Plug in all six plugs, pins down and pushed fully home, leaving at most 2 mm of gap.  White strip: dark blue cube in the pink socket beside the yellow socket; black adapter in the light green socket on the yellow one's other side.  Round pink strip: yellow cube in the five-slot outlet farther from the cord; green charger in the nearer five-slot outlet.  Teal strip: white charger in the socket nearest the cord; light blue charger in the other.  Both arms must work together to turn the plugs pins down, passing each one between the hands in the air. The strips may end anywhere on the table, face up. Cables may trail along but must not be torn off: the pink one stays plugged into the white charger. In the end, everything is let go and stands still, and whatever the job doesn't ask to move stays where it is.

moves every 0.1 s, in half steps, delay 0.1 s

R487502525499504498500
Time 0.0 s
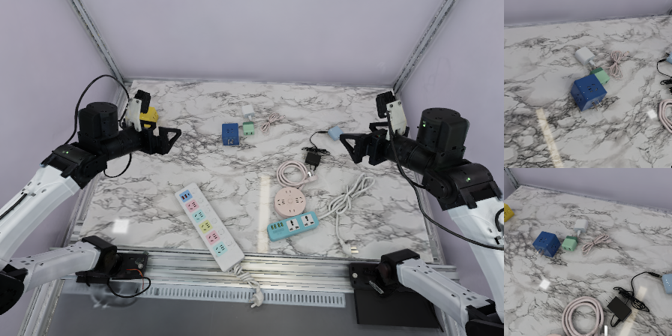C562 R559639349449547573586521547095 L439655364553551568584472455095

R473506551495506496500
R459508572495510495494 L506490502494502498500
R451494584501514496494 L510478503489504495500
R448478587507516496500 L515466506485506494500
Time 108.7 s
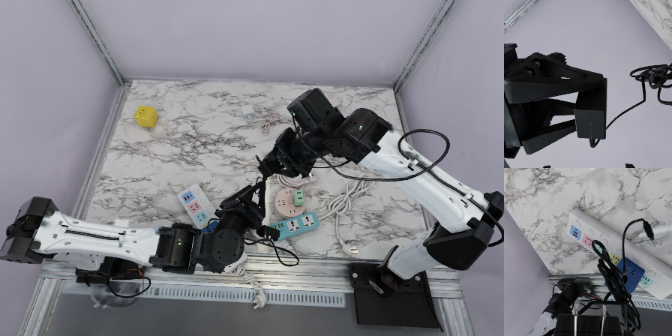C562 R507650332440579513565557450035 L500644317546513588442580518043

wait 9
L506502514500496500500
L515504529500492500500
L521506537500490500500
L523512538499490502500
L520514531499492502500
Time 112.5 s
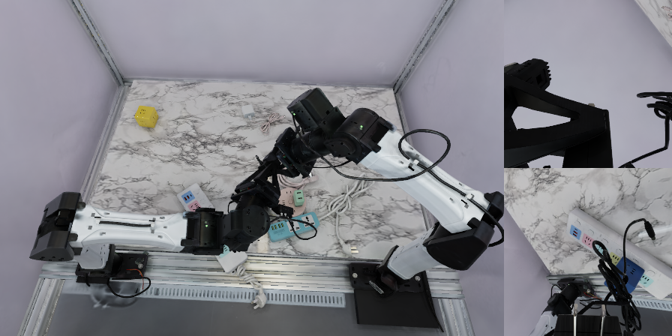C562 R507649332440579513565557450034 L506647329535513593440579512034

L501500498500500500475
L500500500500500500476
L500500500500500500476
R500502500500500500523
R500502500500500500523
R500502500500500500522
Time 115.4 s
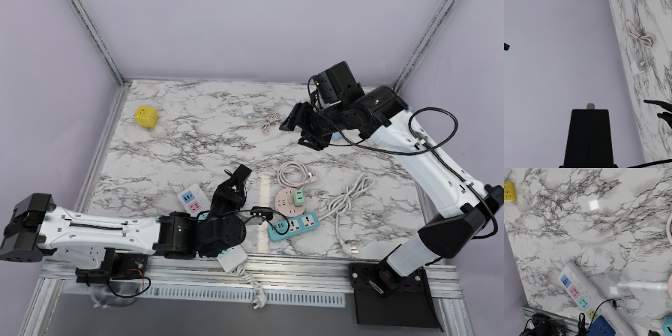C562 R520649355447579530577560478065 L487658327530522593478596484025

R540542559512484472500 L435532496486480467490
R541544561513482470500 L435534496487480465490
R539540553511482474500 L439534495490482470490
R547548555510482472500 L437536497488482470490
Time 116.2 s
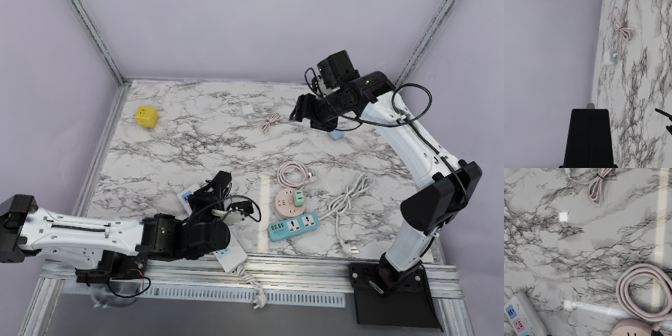C562 R531660373459585533590544498066 L475665327525528593513594468025

R552546544506480473500 L451538497485484473490
R558550545504480472500 L454540500483482472490
R559550548504478472500 L454544502481482472490
R553544542503480474500 L456542502482482474490
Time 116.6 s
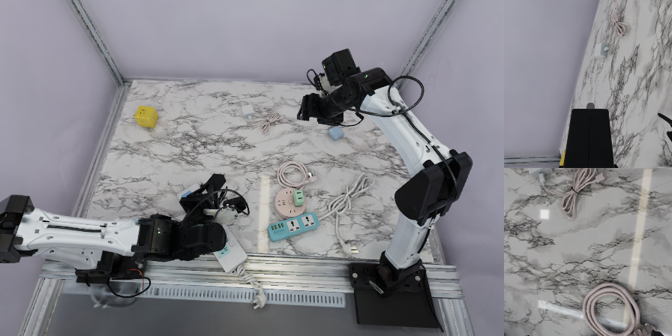C562 R538666381466588532594534507066 L470668327523532592530588462025

R559552540501480473500 L455542504480480474490
R557552533499478473500 L457540505480480476490
R555546532499480475500 L460538503479482478490
R542536522497484481500 L466532503485486485490
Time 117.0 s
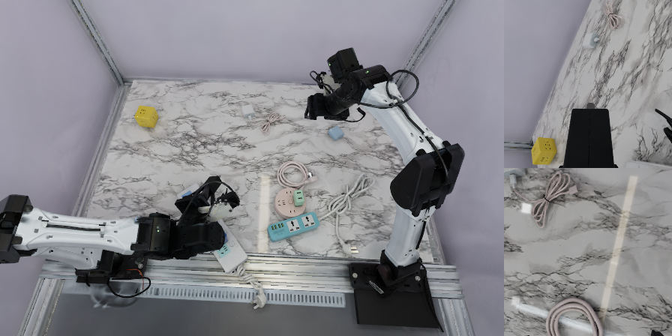C562 R545672387471590532596525516066 L468671327521537591543580458025

R537532515497486482500 L468528501487486488490
R533530509496488484500 L472526503488488490490
R533528509496490486500 L472526503490488491490
R533528509495492488500 L476522504491488493490
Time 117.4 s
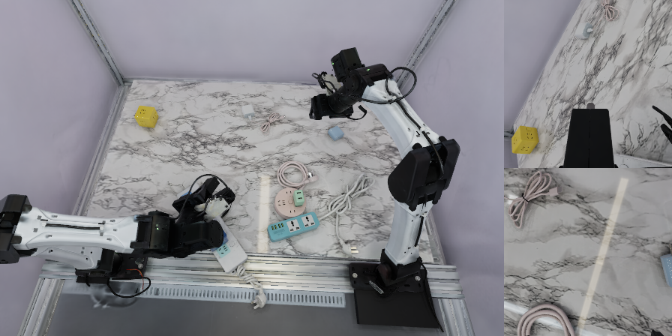C562 R550676391475592531595518524066 L466674327519543588553571454025

R531528509493494488500 L477520502493490494490
R527526506495494488500 L479518502495492496490
R524524505494494490500 L481516503494492498490
R525524501494496490500 L479516502494492498490
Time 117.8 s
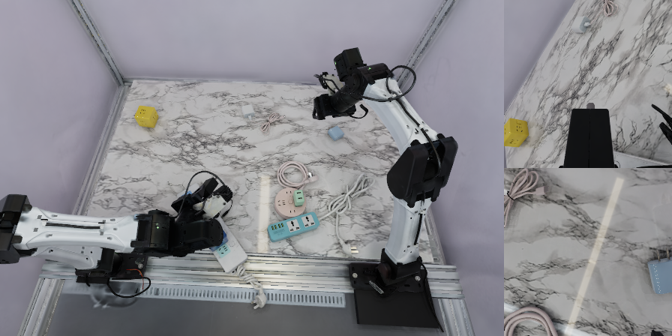C562 R553678393477592531595514528066 L465676327519545587558567453025

R524526503493496490500 L479516502494492498490
R520524502492498492500 L482512503496494499490
R516520500493500494500 L484510504
R514516496493500494500 L484508504
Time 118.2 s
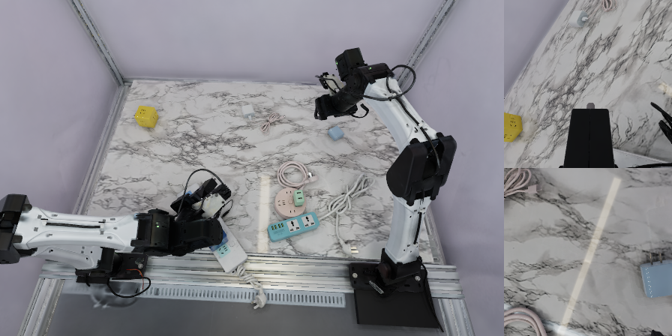C562 R555679394478593530595512530066 L464677327518547586560564453025

R512512493493502494500 L485506502
R512512493493502494500 L485506502
R512514493493502496500 L485506502
R510512494493502496500 L487506503
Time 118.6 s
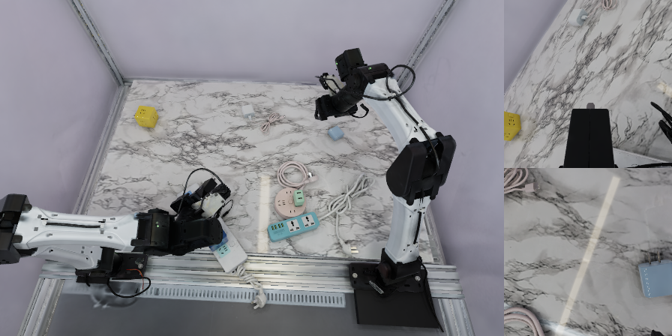C562 R555680394479593530595511530066 L464677328517548586561564453025

R507510496 L487504501
R505506497 L491504502
L494502500
hold
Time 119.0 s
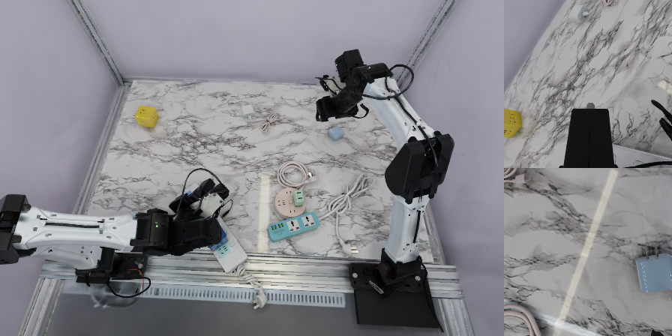C562 R556682393481594527595511529066 L462678328516548586561564453025

hold
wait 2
R521516514502492494500 L497504503494492492490
R543534525501486490500 L497512503485484485490
R548540528499484487500 L497514503482482482490
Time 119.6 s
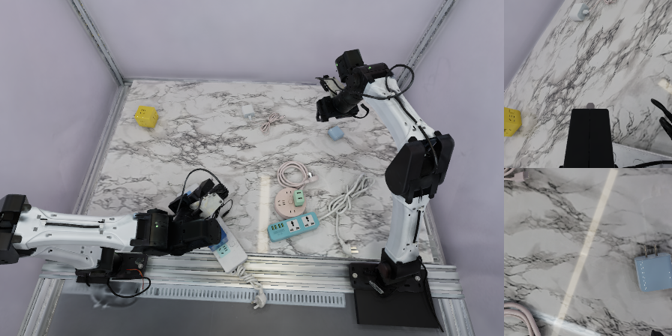C562 R557682394482595527595510530066 L462678328515548586562563453025

R556554530498480485500 L503518503477480479490
R553556532499476483500 L515520500470480475490
R540544526500476485500 L521518498471482477490
R540548526502478486500 L524522496467478476490
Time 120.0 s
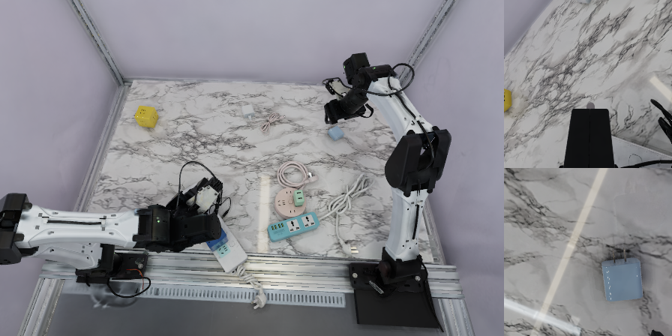C562 R567690398486596523593504537066 L459680329510554584572554457025

R541550524501478488500 L526524495461476475490
R529552523503482490500 L530528496458472474490
R519558520502486494500 L532528497454470472490
R505550512501490496500 L535528493453470474490
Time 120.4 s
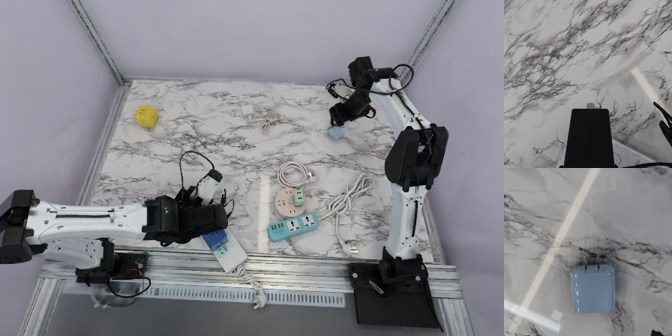C562 R573697401490597522590499545066 L461683330506564577583539461025

R496544505501494498500 L538528490451468474490
R496534501 L540528490451468476490
R496526499 L543528489450468478490
R495522496 L543528489448468477490
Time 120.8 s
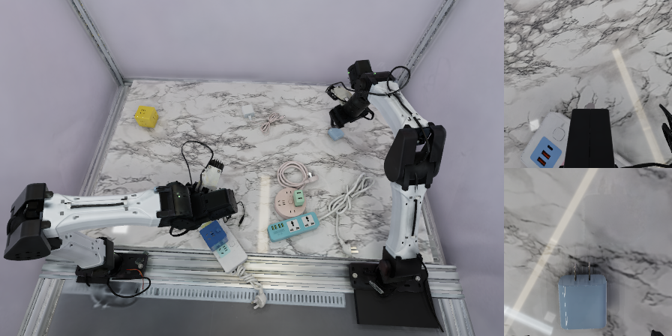C562 R574700403490597523588498547066 L465685331503576564593522470025

R495522495 L543526489448466479490
R496522493 L543524487448466479490
R496522493 L541524487450466480490
R495518495 L540524484449466482490
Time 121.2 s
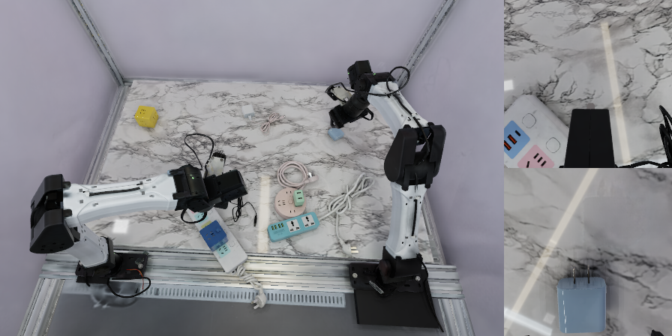C562 R574701403490597523588498547066 L470687333501587549599507485025

R497510497 L536522483449466482490
R498504501 L537520486449464483490
L535518485449464483490
L534516483449462483490
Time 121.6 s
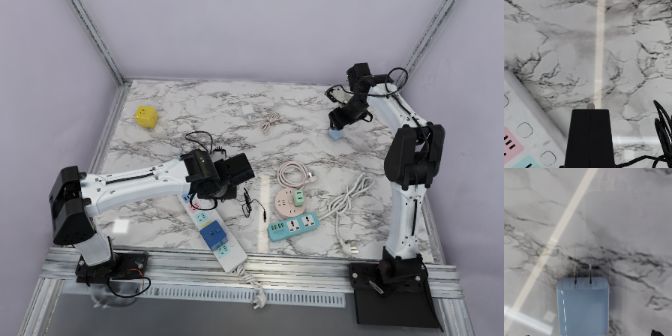C562 R574703402490597522588498547066 L474690334501595532600498503025

L533516480449462483490
L529514479448462485490
L529510479448462485490
L526508480448462485490
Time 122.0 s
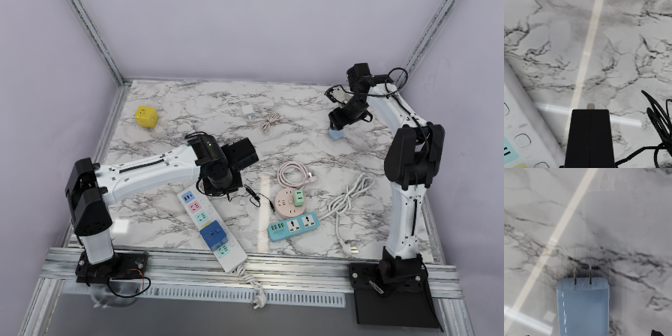C562 R574703402490597522588498547066 L477691335503599514597493524025

L525506478448460485490
L522504475448460485490
L516502471448460485490
L500504463453468489490
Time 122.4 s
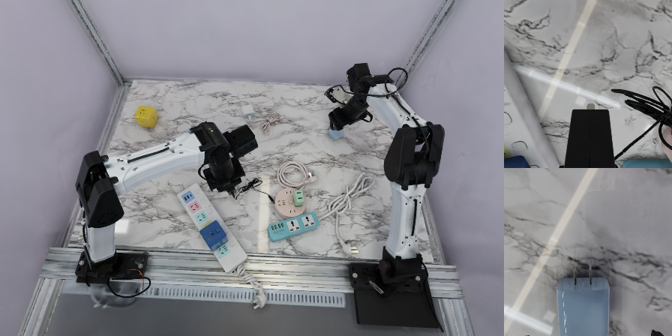C562 R574703402490597522588498547066 L479692336508600498589493545025

L490506456461476489490
L483508450467484491490
L485504450473488492490
L494488461483492487490
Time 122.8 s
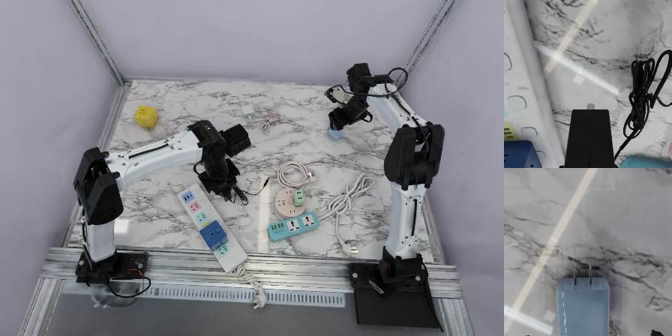C562 R574703402490597522588498547066 L475695332508598485582502557025

L502480471490496485490
L499484473489498487490
L501488475489500489490
L503492476489500489490
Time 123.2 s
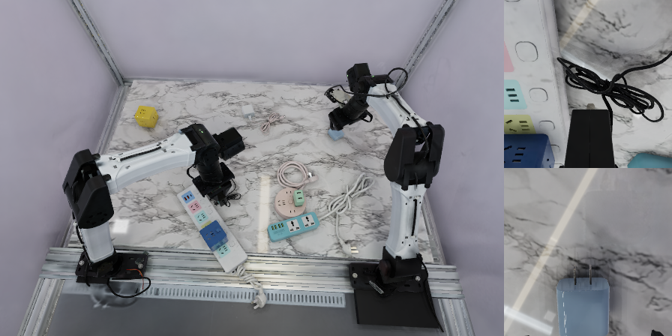C562 R574703402490597522588498547066 L472695329510598483581502559025

L501494475491500489490
L503490476491500489490
L508486479491500487490
L513486483491502487490
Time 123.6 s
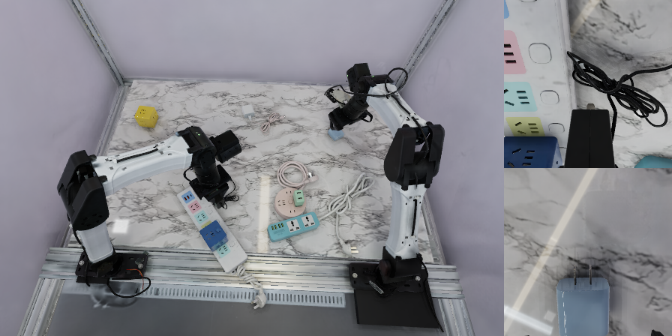C562 R574703402490597522588498547066 L470696328510598483581502559025

L515488485491502489490
L513490485491502489490
L513490483491502489490
L513490485490502491490
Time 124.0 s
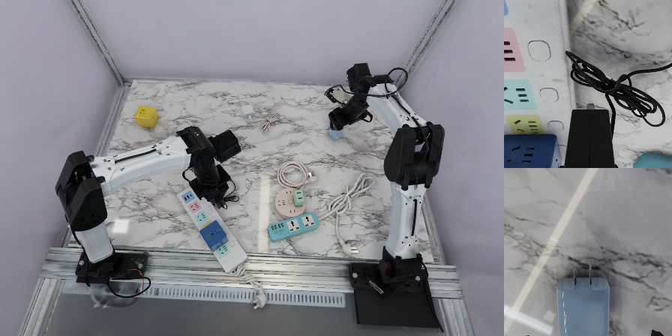C562 R574703402490597522588498547066 L470695327511598482581501559025

L510490488493502494490
L506494493495500496490
L503496497
L502496501
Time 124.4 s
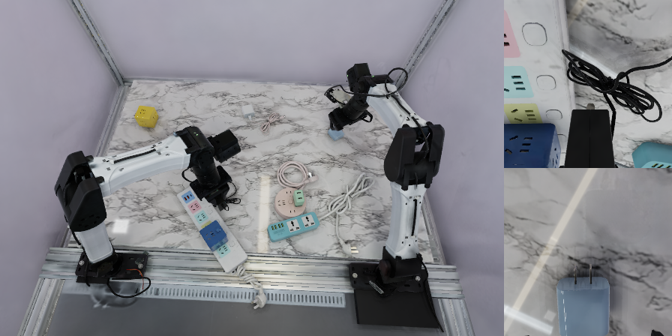C562 R574703402490597522588498547066 L472695326514597479581501559025

L501496502
L501498502
L501498504
L484504500499500502490
L464510494498500506490
L454512487498500506490
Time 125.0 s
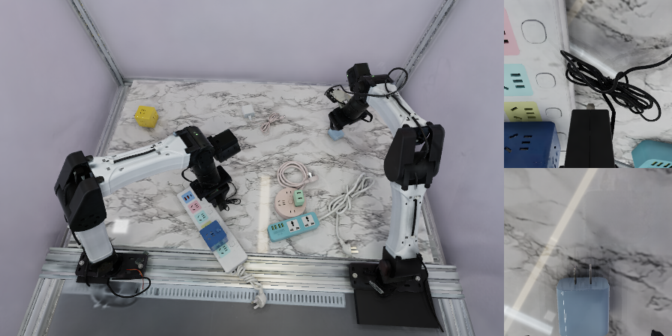C562 R574703402490597522588498547066 L471694326515597479580501560025

L448516479498502506490
L453516476
L460516480
L469516485
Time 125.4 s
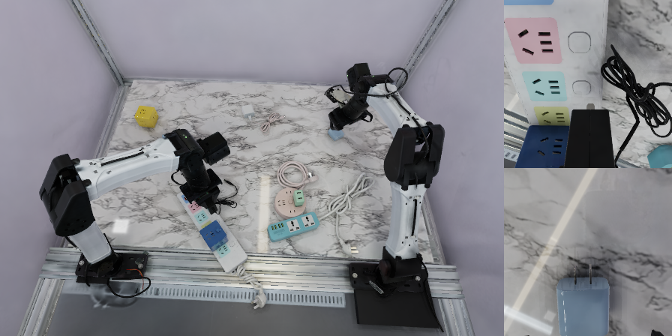C562 R574703402490597522588498547066 L464695323513596477580503560025

L474516489
L476516489
L474516489
L474514490
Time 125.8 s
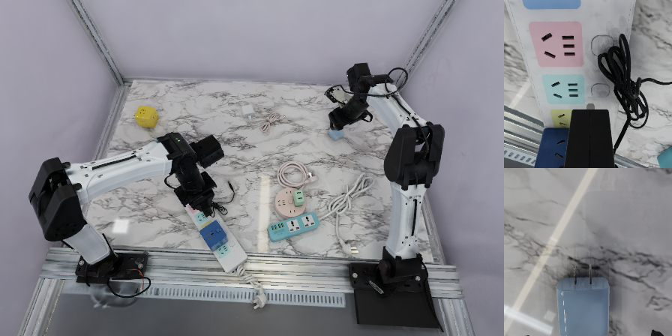C562 R574703402490597522588498547066 L461695321514596478580503560025

L476514491
L483518493
L489522495501502502490
L490522497
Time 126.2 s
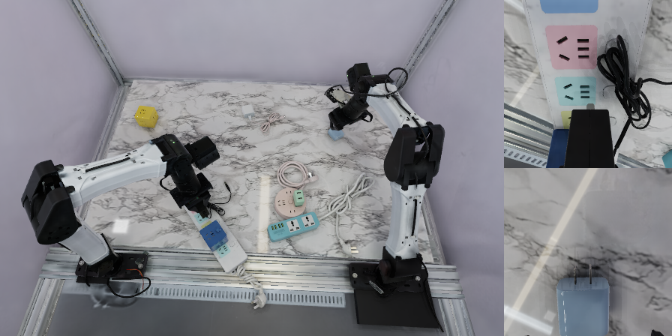C562 R574703402490597522588498547066 L459695320514596478580502560025

L492520498
L492514498
L492514498
L490514497
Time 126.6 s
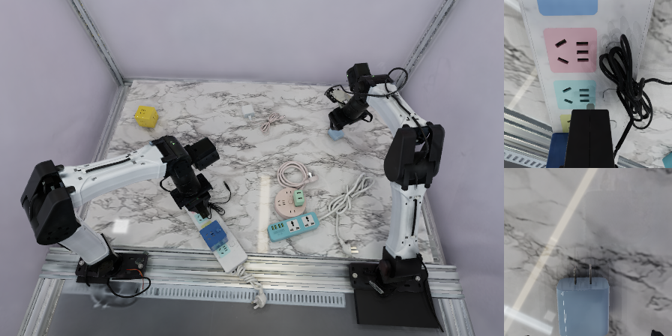C562 R574703402490597522588498547066 L459696320515597478580501560025

L490514497
L492512498
L494508498
L498506501
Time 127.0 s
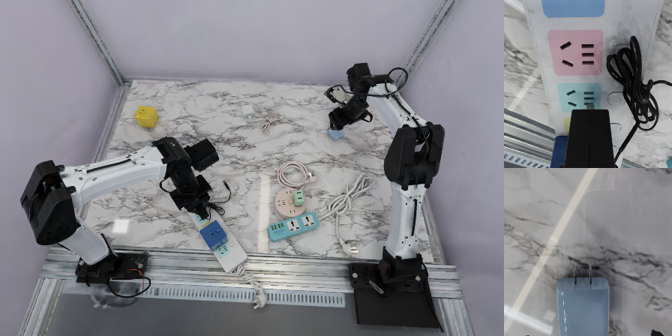C562 R574703402490597522588498547066 L458697320514596478580502559025

L498504501
L498502499
hold
L499502502
L501502504502500501490
L501502502
hold
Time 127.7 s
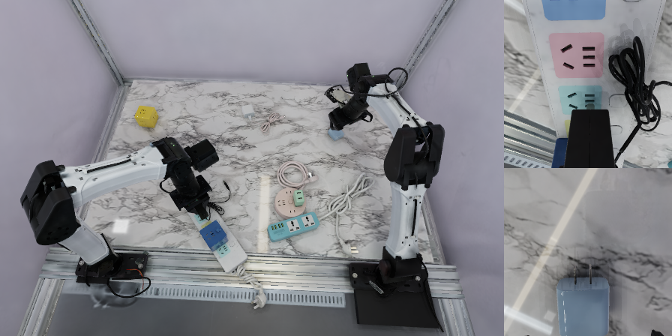C562 R574703402490597522588498547066 L458697320513597478581502559025

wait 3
L500506500
L498512499497500503490
L499516498496500505490
L499518498495500505490
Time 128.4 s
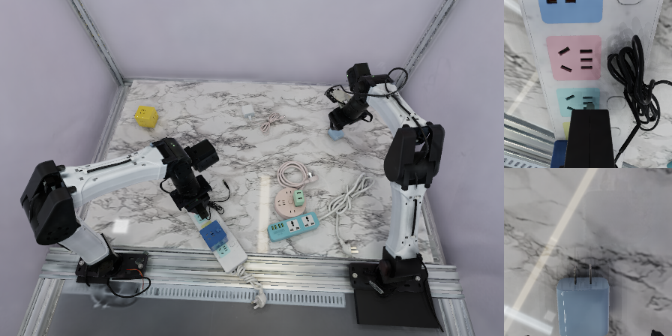C562 R574703402490597522588498547066 L458698320514597479581502559024

L497520497494500507490
L497522497494500507490
L497522497494500507490
L497522497494500507490
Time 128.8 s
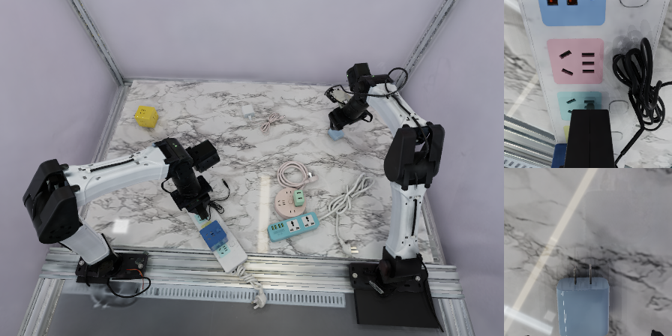C562 R574703402490597522588498547066 L458699320512597478581503559024

L497524497493500509490
L497526497493500509490
L494530498496500507490
L492534500500500506490
L487542501500500508490
L484550500499500512490
L483552501498500514490
L481560501498500516490
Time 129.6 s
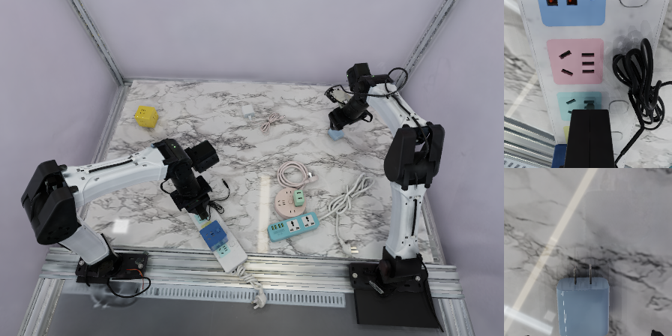C562 R574703402490597522588498547066 L458699320513597479581502559024

L479566500498500516490
L475570501499500518490
L500500500500500500490
L500500500
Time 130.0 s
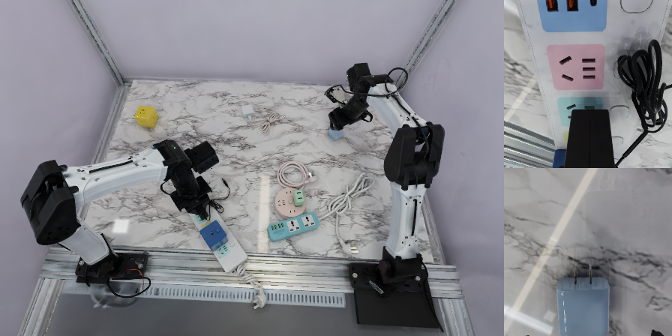C562 R574703402490597522588498547066 L457701320513597479581502559024

L504484501
L504484501
L504484501
L504484501
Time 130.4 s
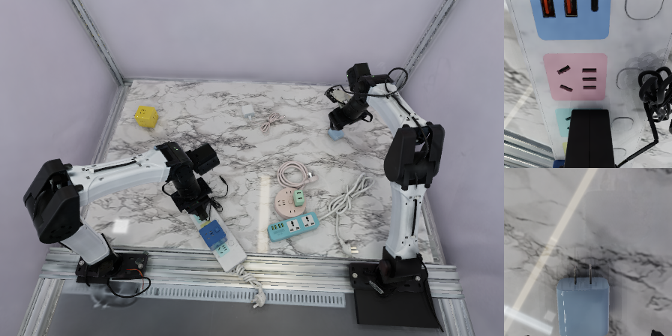C562 R574703402490597522588498547066 L457702320512597480581503559024

L504484501501500496523
L504484501501500496523
L504484501501500496521
L504486501
L504492501
